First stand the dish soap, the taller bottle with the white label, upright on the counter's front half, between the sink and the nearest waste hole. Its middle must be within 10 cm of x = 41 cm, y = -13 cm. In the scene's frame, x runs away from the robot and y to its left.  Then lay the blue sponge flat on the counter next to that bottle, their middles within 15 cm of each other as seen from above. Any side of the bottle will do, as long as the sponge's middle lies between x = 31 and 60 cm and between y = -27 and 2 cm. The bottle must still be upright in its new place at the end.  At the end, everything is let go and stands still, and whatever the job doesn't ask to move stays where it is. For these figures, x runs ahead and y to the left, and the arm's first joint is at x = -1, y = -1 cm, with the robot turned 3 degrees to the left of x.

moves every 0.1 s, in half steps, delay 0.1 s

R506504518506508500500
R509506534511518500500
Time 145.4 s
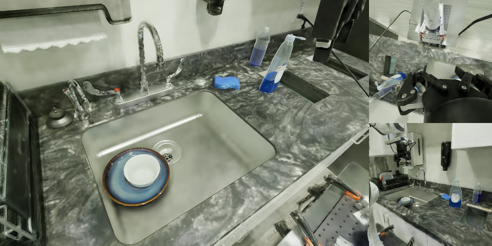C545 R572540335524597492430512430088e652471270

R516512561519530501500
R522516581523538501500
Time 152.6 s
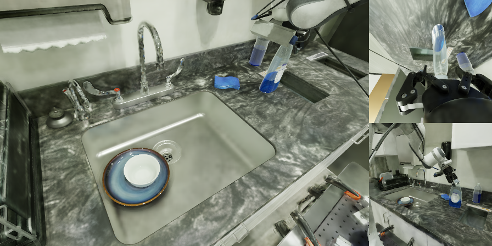C545 R609579435547582534440502580088e634481317

R504508502
R504508500
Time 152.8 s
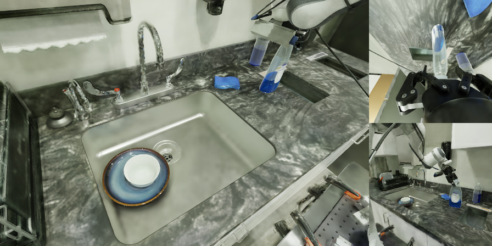C545 R609579436546582534439501579088e634481317

R505504498
R503500497
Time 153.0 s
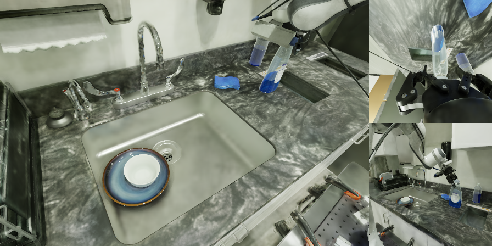C545 R609580436545582535439500579088e634481317

R502496496
R500494496
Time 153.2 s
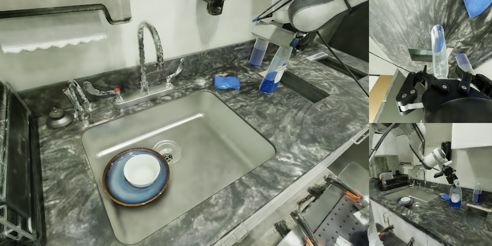C545 R609581436545582535439500579088e634481317

R500494496
R500496496
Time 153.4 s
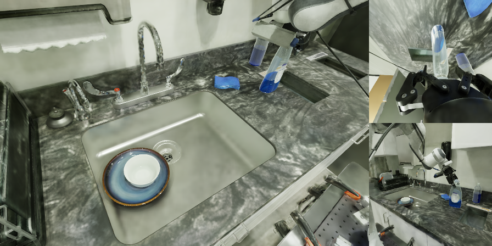C545 R609580436545582535439500579088e634480317

hold
hold
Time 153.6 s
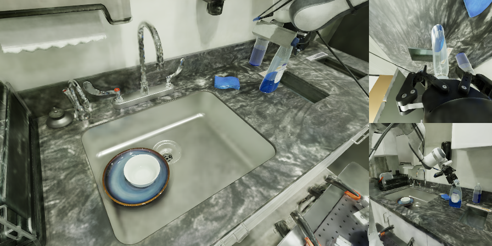C545 R609580436545582535439500579088e634480316

hold
hold
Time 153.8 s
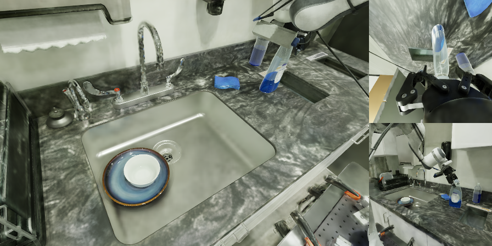C545 R609580435545582535439500579088e634480316

hold
R497500501500498500460
R497500501500498500460
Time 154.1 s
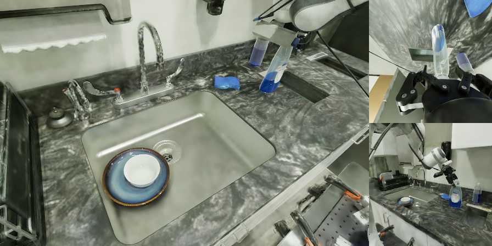C545 R609580435545582535439500579087e634480316

R499500502498498499460
R500500500498500499460
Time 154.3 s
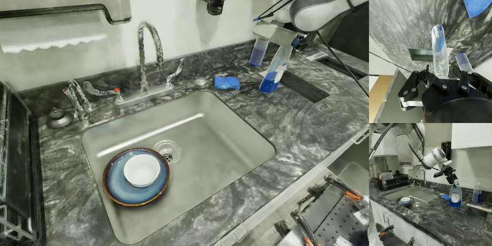C545 R609580435545582535439499579076e634480316

R500500500498500499460
R500500500498500499460
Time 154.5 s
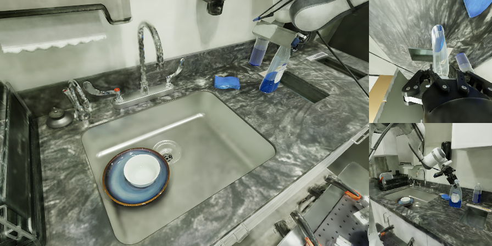C545 R609580435545582535439499579051e634480316

R500500500498500499460
R500500500498500499463
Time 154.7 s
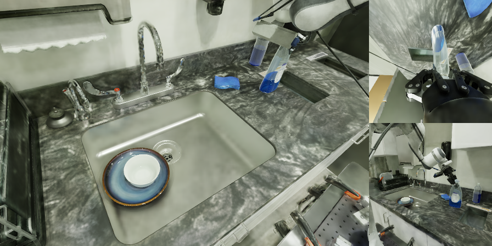C545 R609580435545582535439499579037e634480316

R500500500498500499467
R500500500498500499467
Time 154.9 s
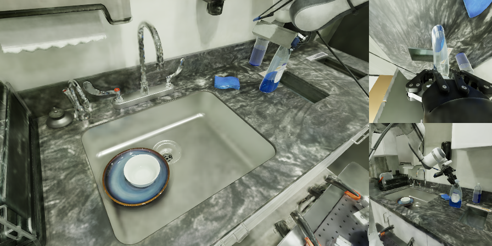C545 R609580435545582535439499579033e634480316

R500500500498500499467
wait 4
R500488500
R500476500
R499458502
